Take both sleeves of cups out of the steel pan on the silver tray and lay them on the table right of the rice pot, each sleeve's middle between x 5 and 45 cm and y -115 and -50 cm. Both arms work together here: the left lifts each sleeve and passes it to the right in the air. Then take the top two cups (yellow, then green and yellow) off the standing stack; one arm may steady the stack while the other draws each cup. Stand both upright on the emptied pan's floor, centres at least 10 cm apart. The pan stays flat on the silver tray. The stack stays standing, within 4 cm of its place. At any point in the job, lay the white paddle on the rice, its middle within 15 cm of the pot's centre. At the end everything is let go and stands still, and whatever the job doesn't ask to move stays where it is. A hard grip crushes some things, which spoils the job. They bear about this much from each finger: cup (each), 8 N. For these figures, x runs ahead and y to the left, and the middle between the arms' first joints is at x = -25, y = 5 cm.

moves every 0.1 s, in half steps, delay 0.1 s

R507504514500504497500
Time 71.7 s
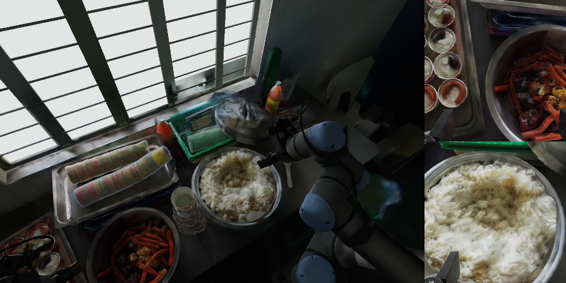C552 R551678372474588539584500554087 L396681278478589539585498552088

R529518553498516490500
R563542605493530481500
R609566651486544473500
R655592674479552469500
R699614674476556469500
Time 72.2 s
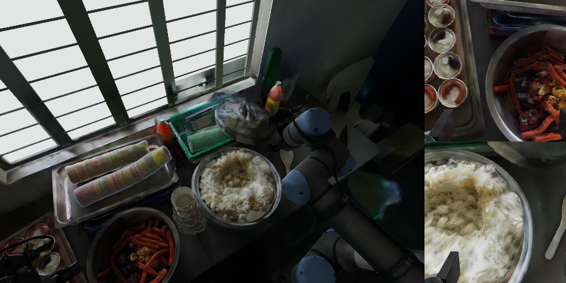C552 R568689395497593536594490532087 L396681278478589539585498552088

R727628653475554471500
R729628616474548475500
R700612576476540482500
R637578542485526490500
R564536517494512495500
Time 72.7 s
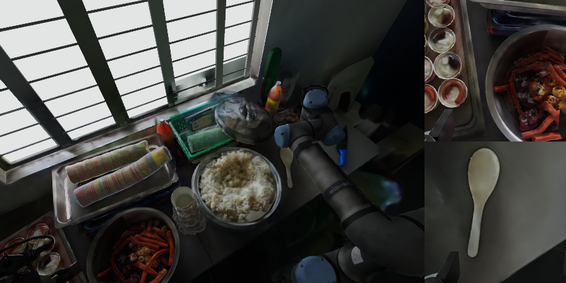C552 R615716420524596514597476501087 L396681278478589539585498552088

R516508506
hold
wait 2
R496518505499500502500
R490568512496502507500
R480638517493506515500
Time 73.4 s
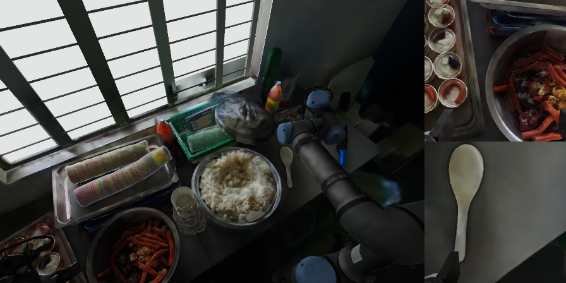C552 R615719421523596513597477500087 L396681278478589539585498552088

R476698514489510522500
R472728500487514525500
R474732481487514525500
R477714465488514524500
R482672459490510521500
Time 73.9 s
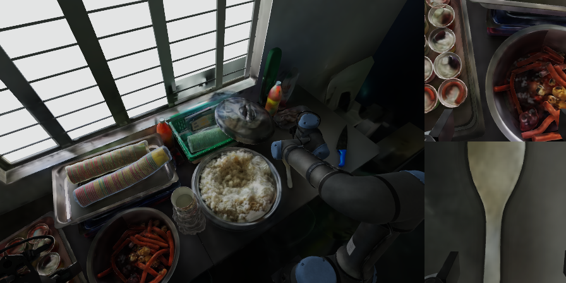C552 R610767420506600503600494492087 L396681278478589539585498552088

R487610468494508513500
R494550485498502506500
R498512496
hold
hold
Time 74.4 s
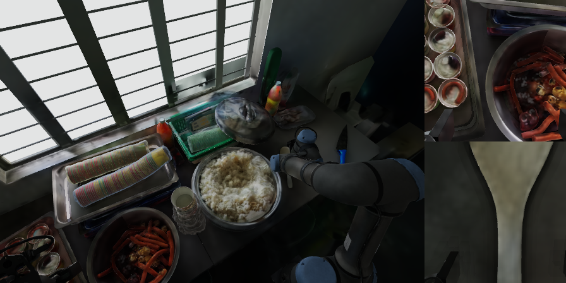C552 R608780416500600500599500490087 L396681278478589539585498552088

hold
R500502497500500500460
R500504500500500500460
R500506500500500500460
R500504500500500500460
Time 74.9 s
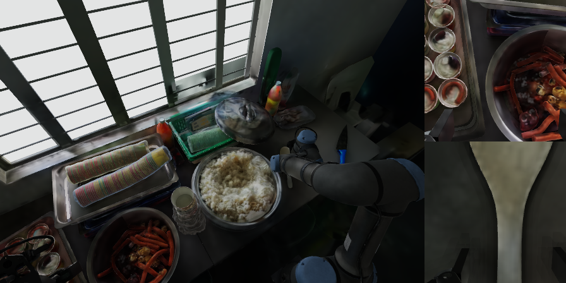C552 R608781416500600500599500490056 L396681278478589539585498552088

R500504500500500500475
R500506500500500500484
R500508500
R500506500
R500504500
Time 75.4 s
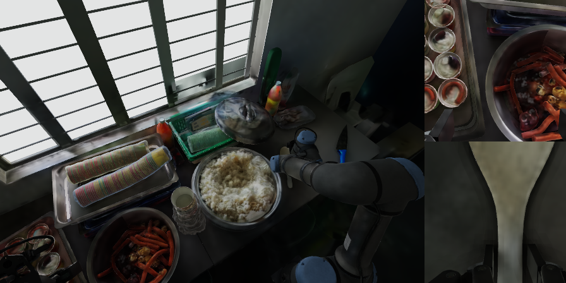C552 R608782416500600500599500490031 L396681278478589539585498552088

hold
R500504500
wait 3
R500502500
R500504500
hold
hold
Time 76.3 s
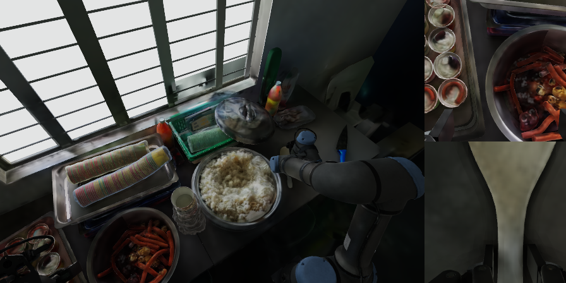C552 R608783416500600500599500490031 L396681278478589539585498552088

hold
R500502500
hold
R500504500
R500500500
hold
R500498497
R500500500
hold
R499498502
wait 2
R502498501500500500469
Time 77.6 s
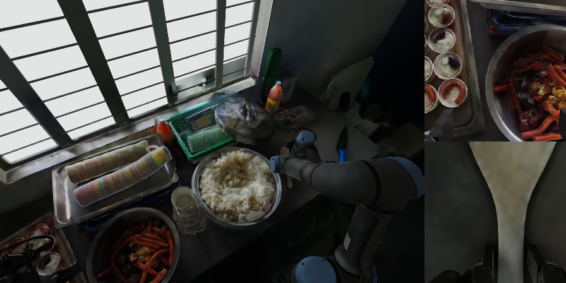C552 R608783416500600500599500490031 L396681278478589539585498552088

R500498500500500500469
R500476500500500500470
R500454500500500500475
R500410503500500500475
R500384500500500500475
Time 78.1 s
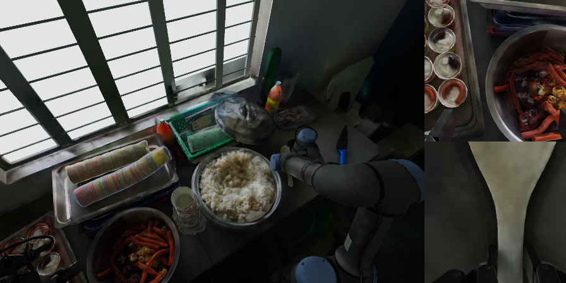C552 R608776416500600500599500490026 L396681278478589539585498552088

R499362502
R500362500
R496362499
R493364496
R479368488
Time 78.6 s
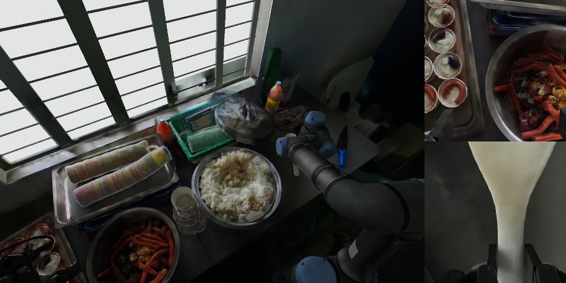C552 R608745416500600500599500490026 L396681278478589539585498552088

R469370481
R473418485
R488462495
hold
hold
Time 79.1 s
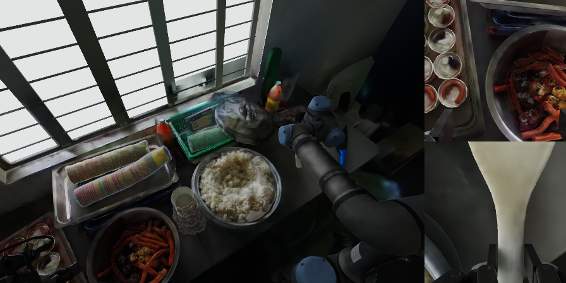C552 R603728414500600500600500490026 L396681278478589539585498552088

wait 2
R484502494500494500490
R440504481500480500490
R378510458500460500490
R331514431500444500490
R307518406500432500490
R309522385500426500490
R327526373500424500490
